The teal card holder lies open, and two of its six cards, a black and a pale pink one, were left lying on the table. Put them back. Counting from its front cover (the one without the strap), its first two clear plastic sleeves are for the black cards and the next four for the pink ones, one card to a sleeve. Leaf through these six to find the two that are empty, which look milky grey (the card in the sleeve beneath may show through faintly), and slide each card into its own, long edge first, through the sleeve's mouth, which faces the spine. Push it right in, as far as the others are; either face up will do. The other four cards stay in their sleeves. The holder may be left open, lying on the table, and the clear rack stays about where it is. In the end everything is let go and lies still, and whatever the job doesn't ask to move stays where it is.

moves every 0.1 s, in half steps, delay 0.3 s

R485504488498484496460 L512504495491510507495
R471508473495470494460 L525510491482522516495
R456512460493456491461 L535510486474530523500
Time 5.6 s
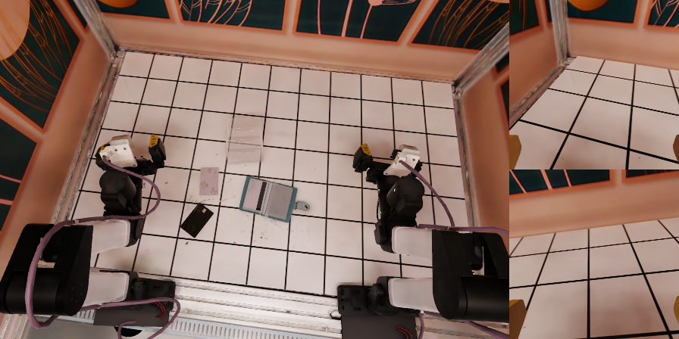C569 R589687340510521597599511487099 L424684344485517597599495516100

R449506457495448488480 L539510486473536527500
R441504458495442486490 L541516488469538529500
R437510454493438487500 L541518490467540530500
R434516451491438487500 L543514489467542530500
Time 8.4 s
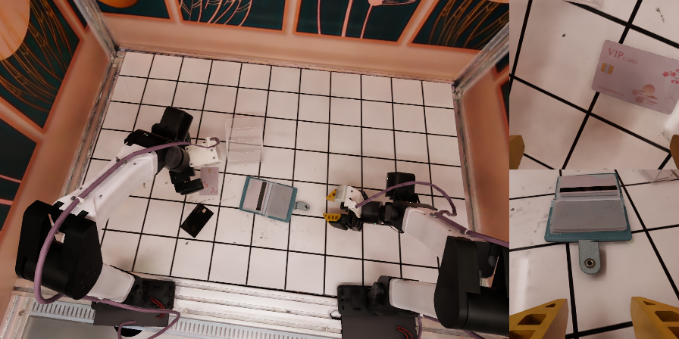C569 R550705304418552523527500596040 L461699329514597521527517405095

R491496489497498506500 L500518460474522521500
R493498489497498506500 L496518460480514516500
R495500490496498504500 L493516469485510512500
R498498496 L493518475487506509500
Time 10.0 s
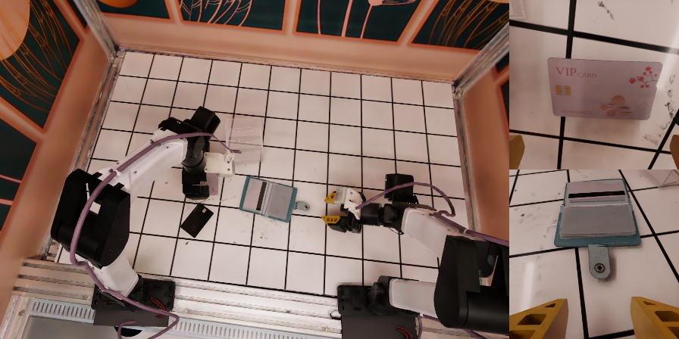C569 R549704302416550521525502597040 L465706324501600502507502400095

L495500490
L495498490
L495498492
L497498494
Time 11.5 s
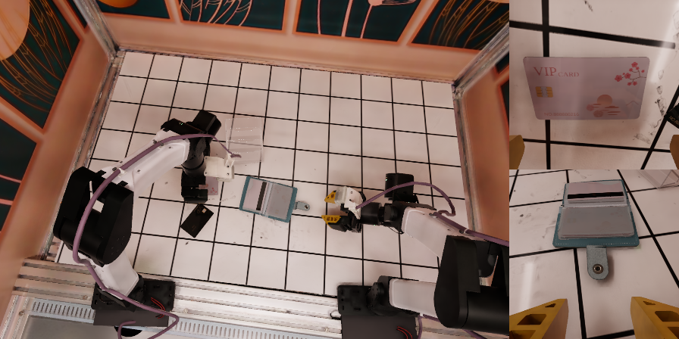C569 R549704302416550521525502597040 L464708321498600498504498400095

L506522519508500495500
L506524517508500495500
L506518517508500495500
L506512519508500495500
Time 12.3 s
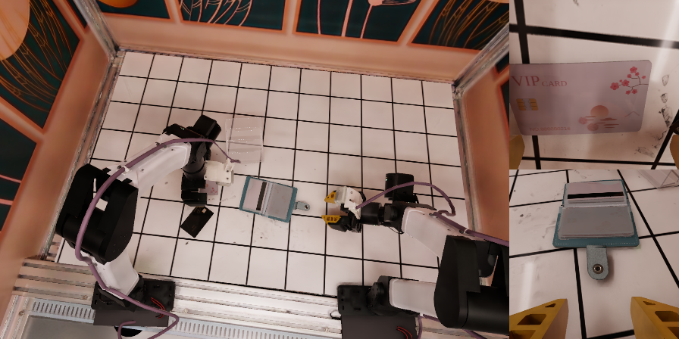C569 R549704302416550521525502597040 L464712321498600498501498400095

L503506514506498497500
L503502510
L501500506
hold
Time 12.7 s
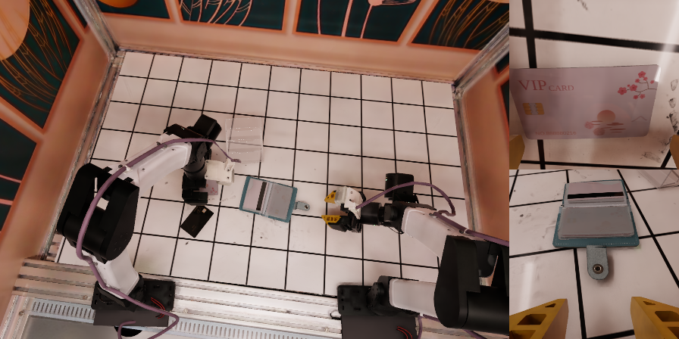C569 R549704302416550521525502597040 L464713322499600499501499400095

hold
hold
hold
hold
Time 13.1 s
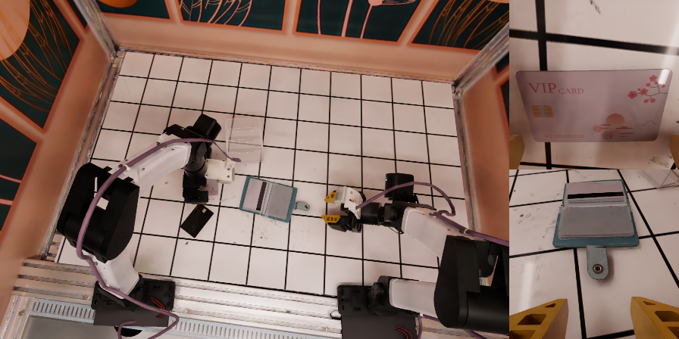C569 R549704302416550521525502597040 L465713323500600501501501400095

L500502500
L498506500
L498510502
L496512502
L498510502
L498508502
L500506502
L500506502
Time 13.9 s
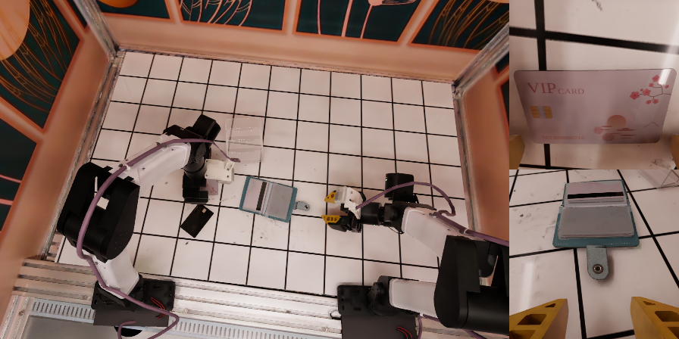C569 R549704302416550521525502597040 L464714323500600501502501400095

L500504502
L500504500
L500504500
L500504500
L500504500
L500504500
L500504500
L500504500498502500495
L500504500498500500495
L500504502500500500495
L500504502500500500495
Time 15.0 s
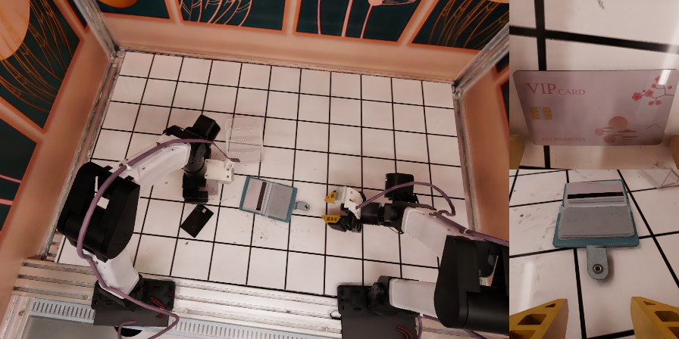C569 R549704302416550521525502597040 L464715323500600501502501400094

L500504502500500500495
L498504502500500500495
L498504502500500500495
L498504502500500500495
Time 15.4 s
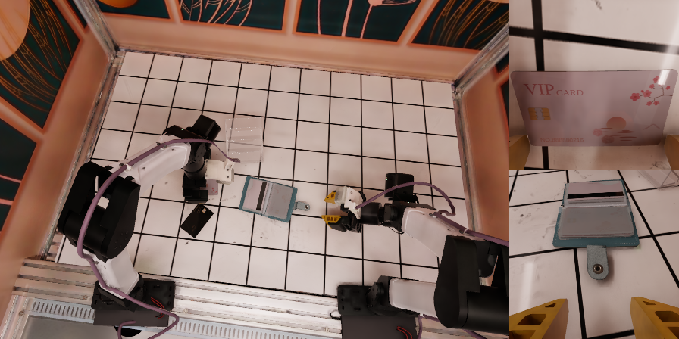C569 R549704302416550521525502597040 L464715323500600501502501400087

L500504502500502500495
L498504502500500500495
L498504502500500500508
L498504502
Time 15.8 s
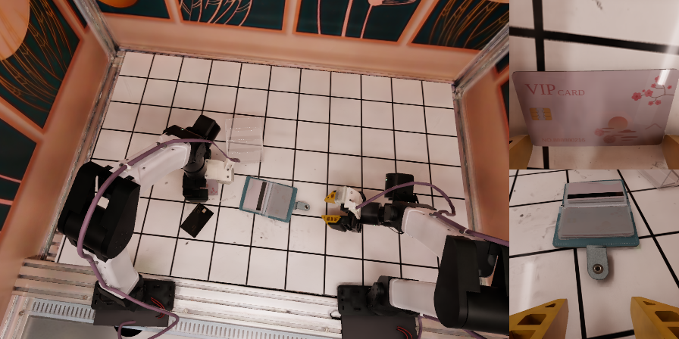C569 R549704302416550521525502597040 L464715323500600501502501400085

L500504502
L498504502
L498504502
L500504502
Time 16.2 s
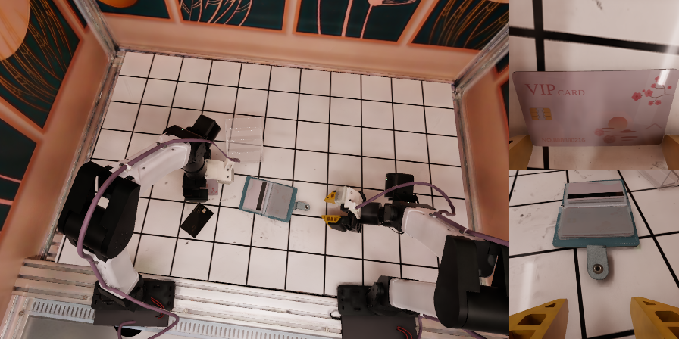C569 R549704302416550521525502597040 L464715323500600501502501400085

L498504502
L498504502
R486512503500500504500 L500484502
R473524507501500508500 L500464502
R461532510501500512500 L520454498500508502500
R457534509502500516500 L542444494500516504500
R467518512503502514500 L567448485501526508500
R475502515507502511500 L581460471497534512500
R481490512509502509500 L581474465496534515500
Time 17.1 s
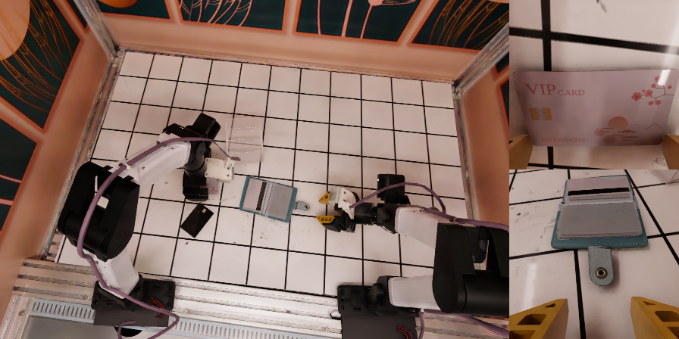C569 R544710302415549518524505597040 L466712325501600502501502400085

R480494504505500508500 L573480466496532517500
R479498496501500508500 L565478469497530514500
R481502492499500506500 L558476474499528514500
R487502491 L532476479499518510500
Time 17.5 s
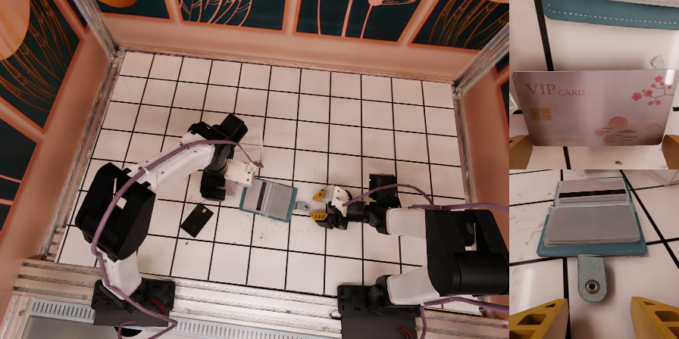C569 R542711305414546521525503597040 L480710323499600502485502401085

R485502494 L522478482499510510500
R483504494 L518482482499504508500
R485504492 L525484485499502506500
R493504493 L526486481499502506500
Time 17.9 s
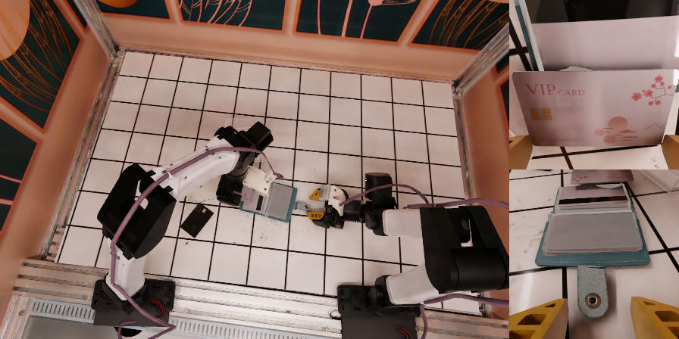C569 R539711306413544521525503597040 L490710320495600502473501404085

R497504494 L522484482
R499506492 L512482485
R499506492500502500495 L510480485
R499506490500502500495 L513482487
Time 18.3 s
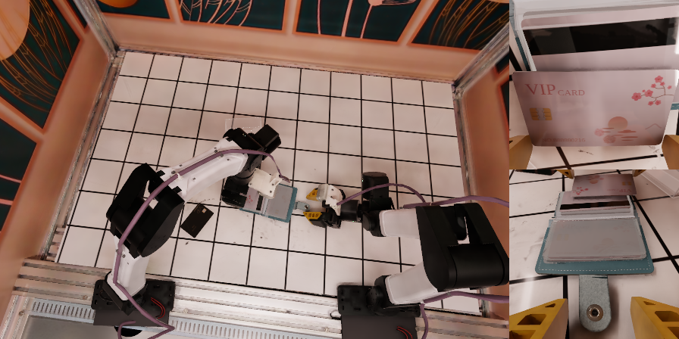C569 R538711306412544520524504597040 L494711319494600502471500404085

R499504492500500500495 L516484484
R500502498500500500495 L518484484
R500500500500500500495 L514484484
R500500500500500500495 L509482487
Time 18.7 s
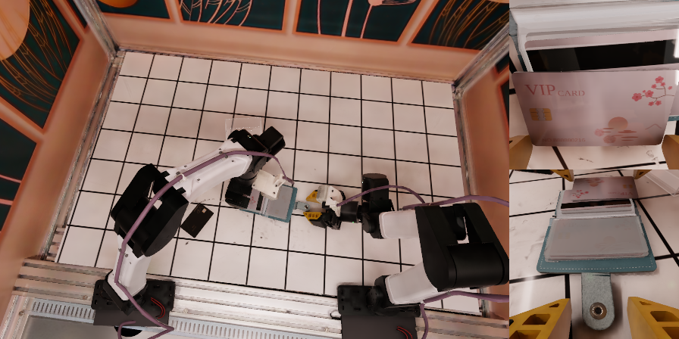C569 R538711305412544521525504597035 L496711319493600502471500404085

R500500500500500500495 L503480488
R500500500500500500495 L501478488
R500500500500500500495 L501478488
R500500500500500500495 L501482490
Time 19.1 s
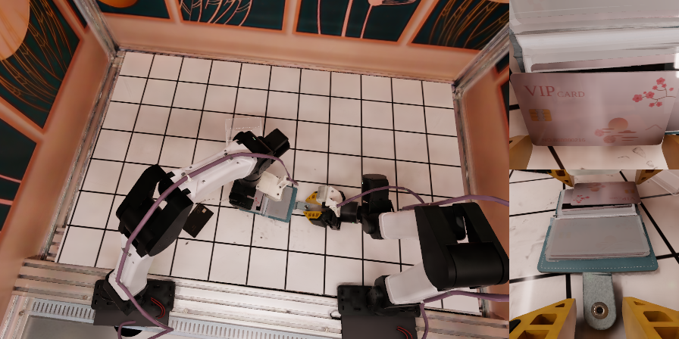C569 R538711305412544521525504597028 L497712318493600502471500404085

R500500500500500500495 L497486492
R500500500500500500495 L496490496
R500500498500500500495 L498492500
R500500498500500500495 L500492502
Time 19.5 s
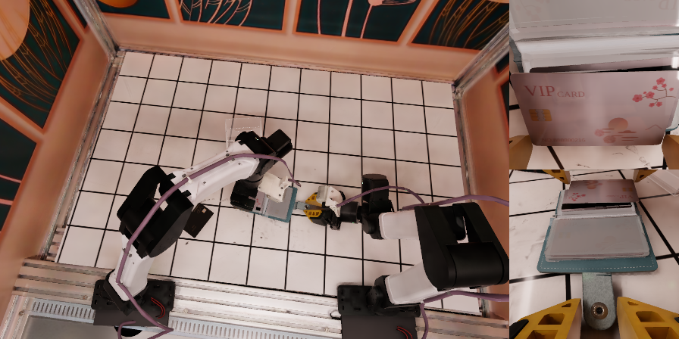C569 R538711305412543521525504597022 L498710317492600501471499404085

R500500498500500500508 L502494504
L502494504
L502494504
L502494504
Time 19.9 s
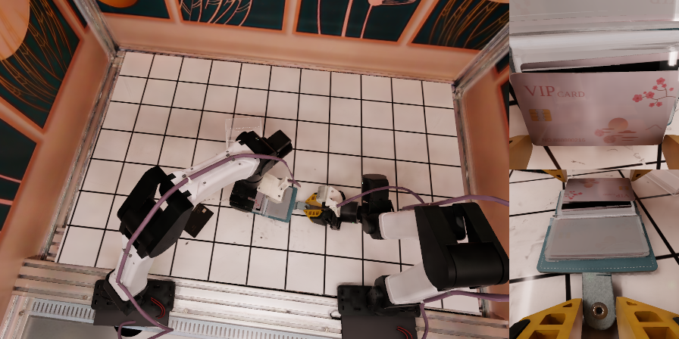C569 R538711305412543521525504597021 L497710316491600501472498404085

L502494504
L502494504
L502496502
L502496502
L502496502
L502496502
L502496502
L502496502
L502496502
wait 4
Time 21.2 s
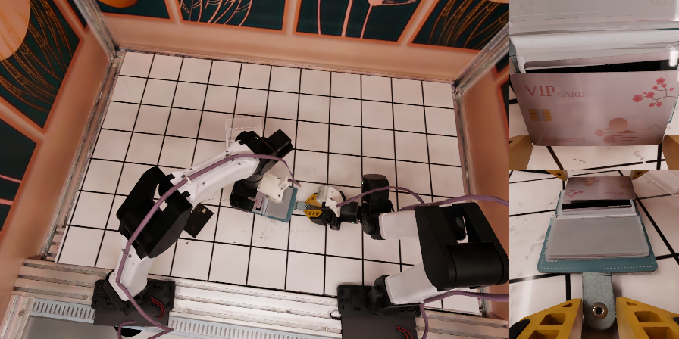C569 R538711305412543521525503597021 L497709316491600501472499404085

L504502500
L508504497
L512504495
L515506492
L517506492
L517508494
L515508494
L515512494
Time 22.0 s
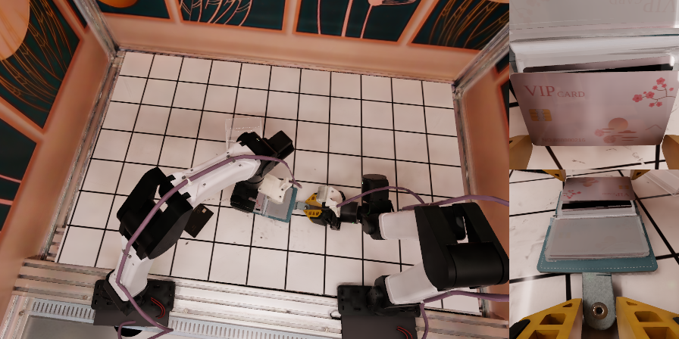C569 R538711305412543521525503597021 L498709315491600502471499404085

L512514495
L508514497
L504514500
L504514500
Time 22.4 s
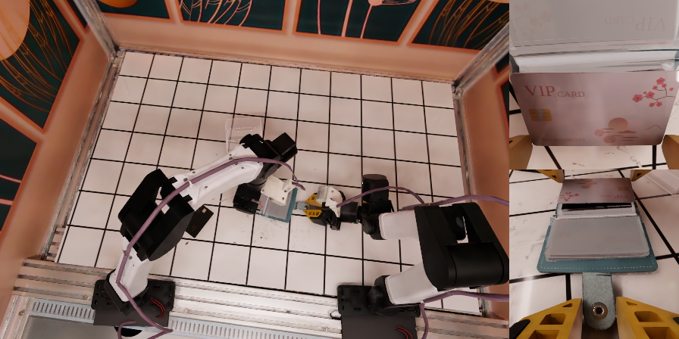C569 R538711305412543521525503597021 L500709315492600502470500405085

L504514500
L504516500
L502516500
L502516498
L502516498
L500514498
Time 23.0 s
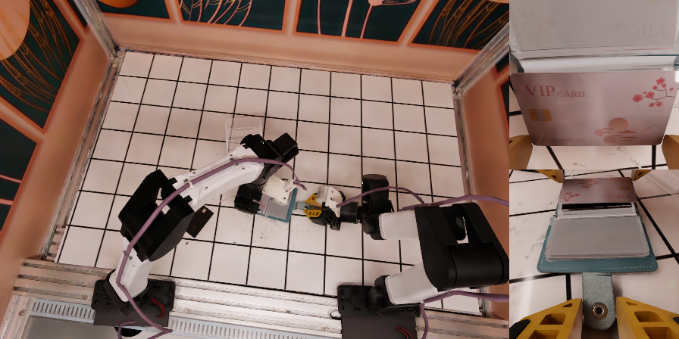C569 R538711305412543521525503597021 L501708315493600503471500404085

L500508500
hold
hold
hold
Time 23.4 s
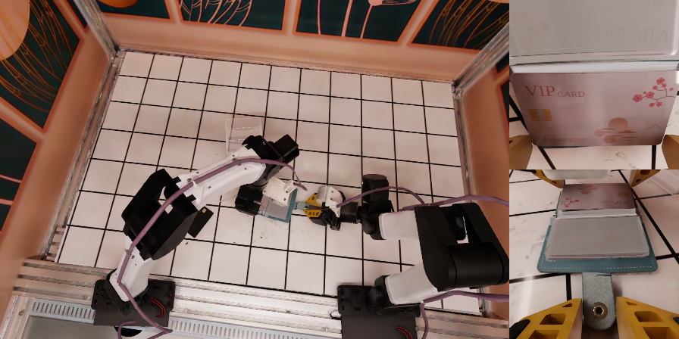C569 R538711305412543521525503597021 L501710314491600502472499404085

L502502500
L504502500
L506504499
L506504497
L508502497
L508502497
L506500499
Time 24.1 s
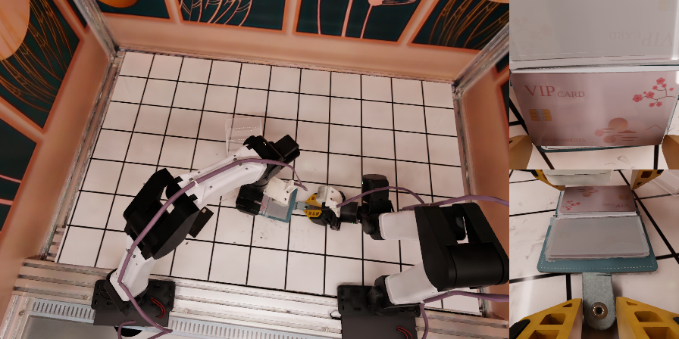C569 R538711305412543521525503597021 L501711314491600502471499404085

hold
hold
hold
hold
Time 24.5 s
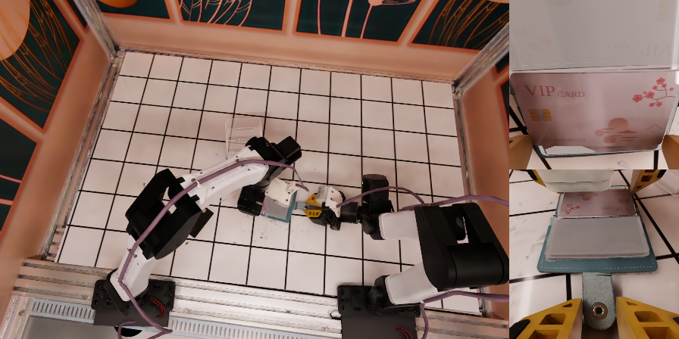C569 R538711305412543521525503597021 L502711314491600502471499404085

L500500498
L502502498
L502502496
L504504496
L502502498
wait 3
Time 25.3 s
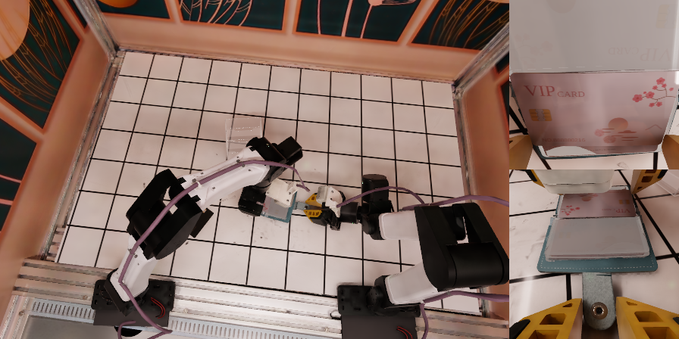C569 R538711305412543521525503597021 L503711314491600502471499404085

L502502500
hold
L504502500
L504502498
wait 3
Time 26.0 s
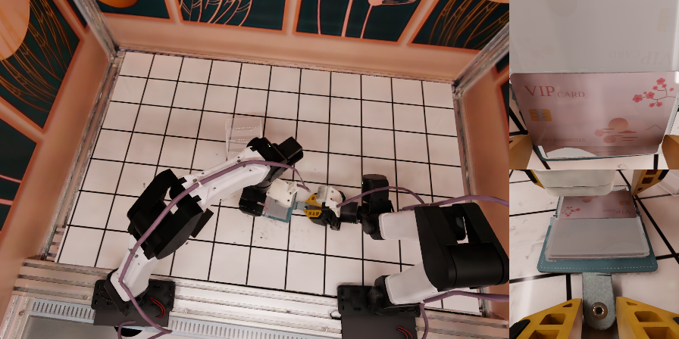C569 R538711305412543521525503597021 L503712314491600502472500404085

hold
hold
L502500496
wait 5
L500500498
L502498498
L504498498
L506498497
L510498497
L508498495
L506498497
L506498497
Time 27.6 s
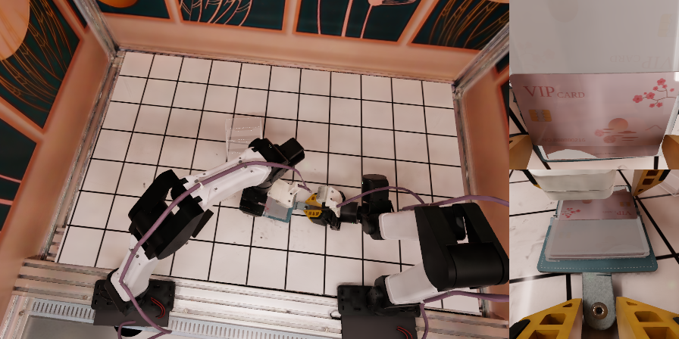C569 R538711305412543521525503597021 L504712314491600503471500404085

L506498497
L506498497
L506498497
L506498497
L506498497
L506498497
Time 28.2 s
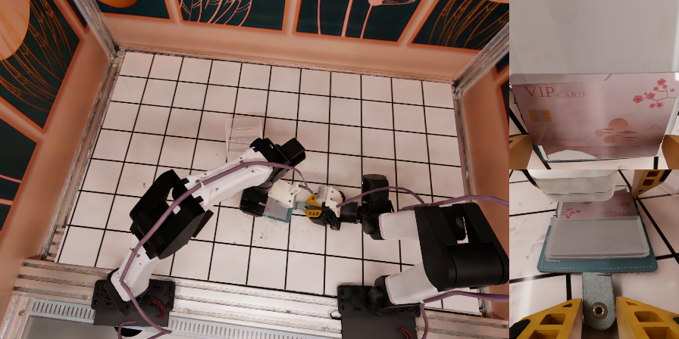C569 R538711305412543521525503597021 L504712314490599503472500404085

L504498498
hold
L494500503
L494500503
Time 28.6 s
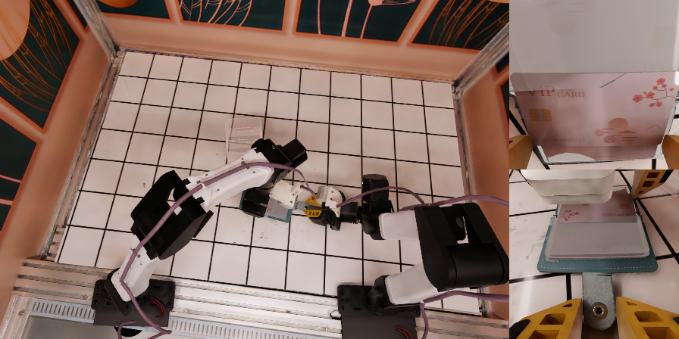C569 R538711305412543521525503597021 L505711313491600503471500404085

L496500502
L496500502
L496500502
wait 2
L502500498
L506500497
L510500497
L512500497
L514500499
L516498498
L518500496
L515500494
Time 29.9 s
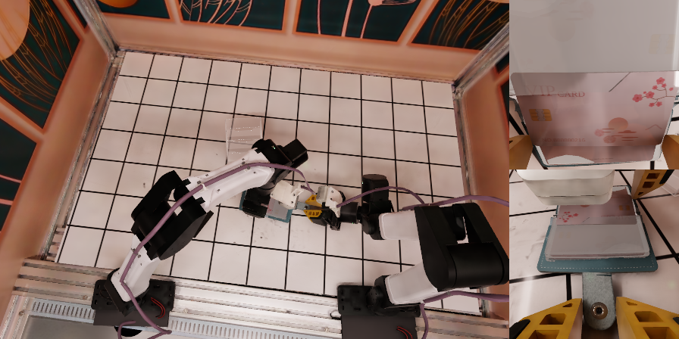C569 R538711305412543521525503597021 L506711313492600502471499404085

L512498495
L508498495
L504498496
L502498496
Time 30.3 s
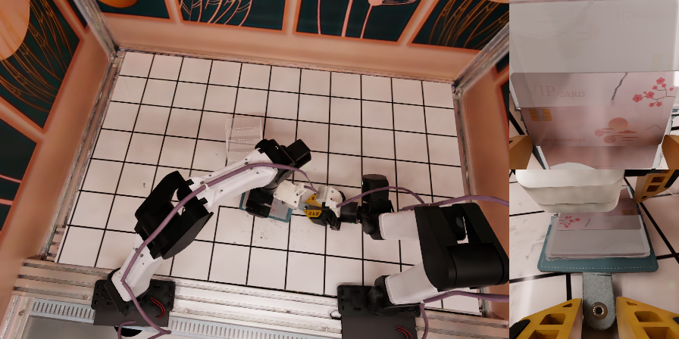C569 R538711305412544521525503597021 L508712313493600502472500404085

hold
hold
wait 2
L494500499
L494500501
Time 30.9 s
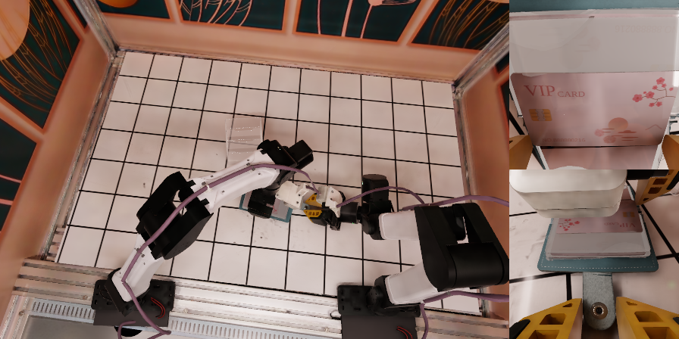C569 R538711305412544521525504597021 L509711312493600502472500404085

L492502501
L494502501
L494502501
L494502501
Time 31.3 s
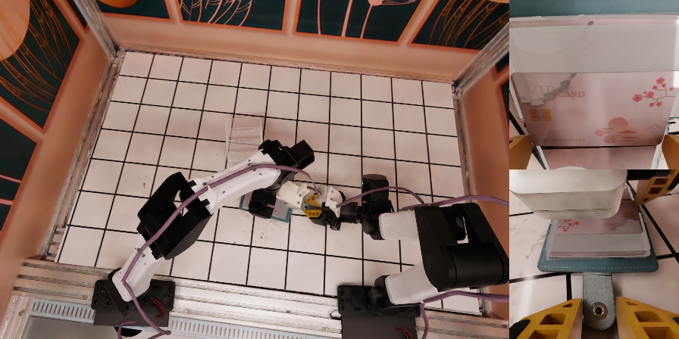C569 R538711305412544521525504597021 L509711312493600502472500404085

L494502501
L494502499
L496502498
L496502498
L496502498
L496502498
L496502498
L496502498
L496502498
L496502498
L496502498
L496502498500500500514
L496502498500500500510
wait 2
L504500502
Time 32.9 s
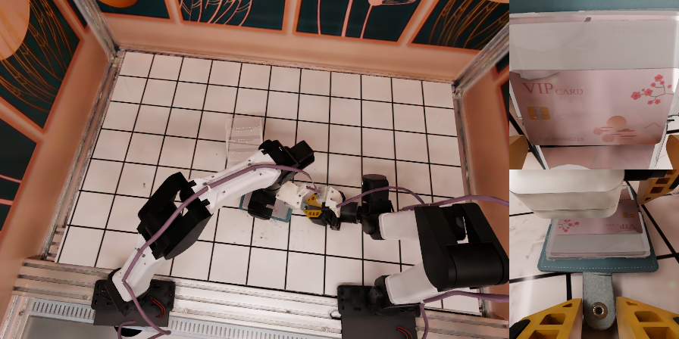C569 R538711305412544521525504597021 L509711312491600502472499404093

L504498504
L507498505
L507496505
L507496505
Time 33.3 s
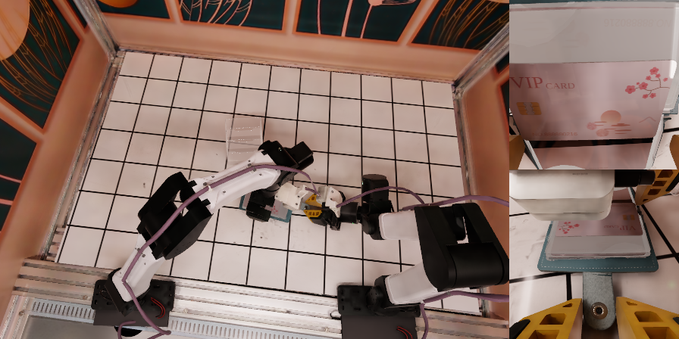C569 R538711305412544521525504597021 L508712312490600501472498404095

L507476505
L507456505
L507456505
L507458505
L504464504
L502466504
L504466504
L504466504
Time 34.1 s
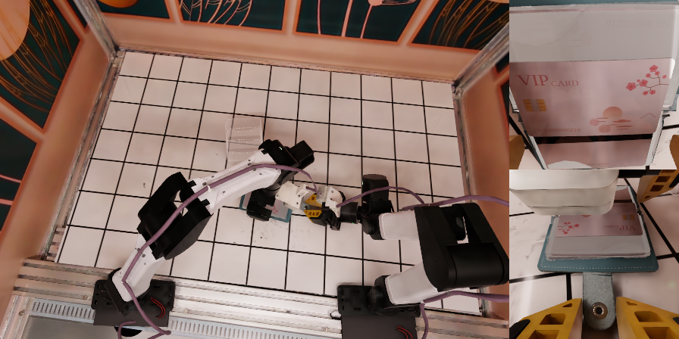C569 R538711305412544521525504597021 L508711312490600501472499404095

L504470504
L502476504
L502484502
L502492502
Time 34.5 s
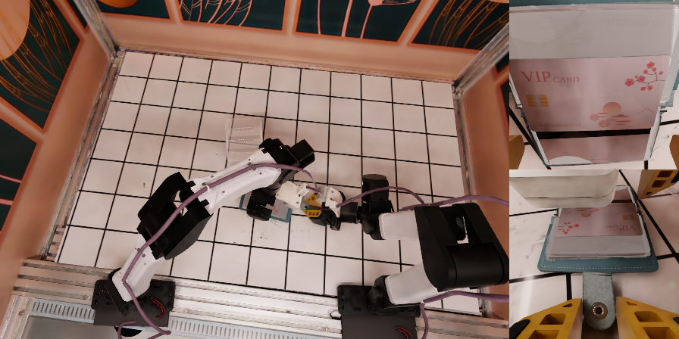C569 R538711305412544521525504597021 L508709312490600501472499404095

hold
hold
hold
L502502502498484498495
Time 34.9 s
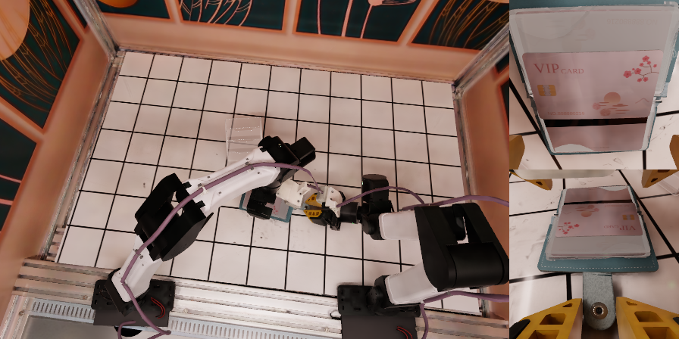C569 R538711305412544521525504597021 L509706312492600502472500404095

L504502500498468496495
L506502497498452496495
L505506493495444494495
L507506493493440493495
L507506493493438493495
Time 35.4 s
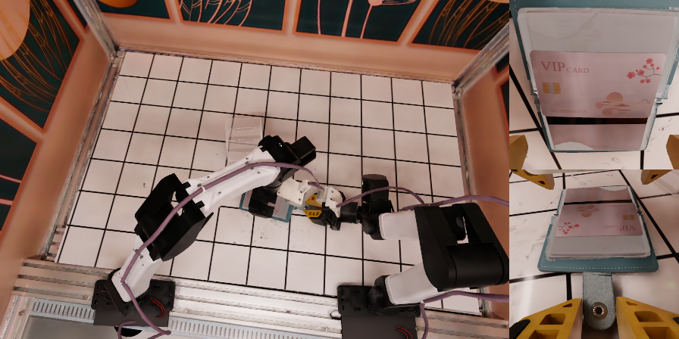C569 R538711305412544521525504597021 L509706312492600503478501402090

L508506495491438491495
L508506497493436491495
L508506497493436491495
L510506497493434491495
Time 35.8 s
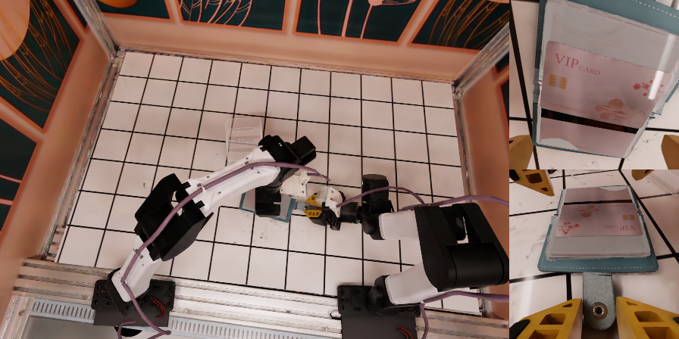C569 R538711305412544521525504597021 L510706311493600501504501400083

L510506499493434489495
L510506499495434488495
L510506501495436488495
L512508501495436488495
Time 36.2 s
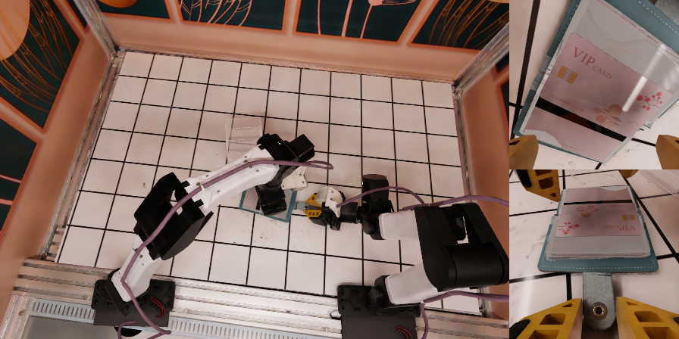C569 R538711305412544521525504597021 L510706311496600498532499405076

L512512501495436488495
L512514503497434486495
L512514503497434486495
L515512504497434486495
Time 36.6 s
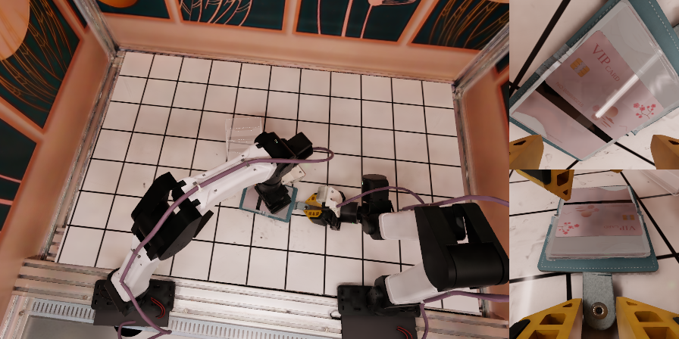C569 R538711305412544521525504597021 L511705310499600496558497419069

L517512508499436486495
L517514508499436486495
L517514506499436486500
L517514506499438486500
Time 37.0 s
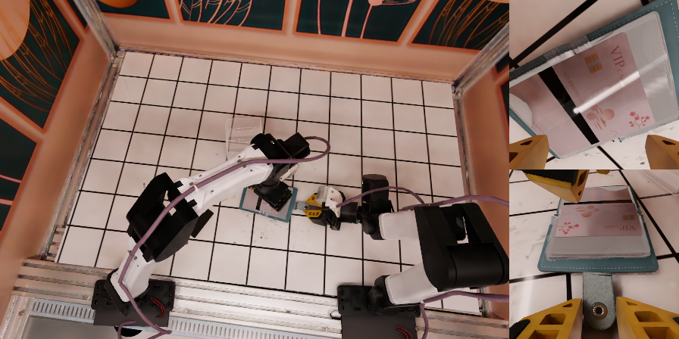C569 R538711305412544521525504597021 L511705309502600495579495439061

L519516508499454488500
L521522508499470488500
L519522506499484490500
L517526504499490492500
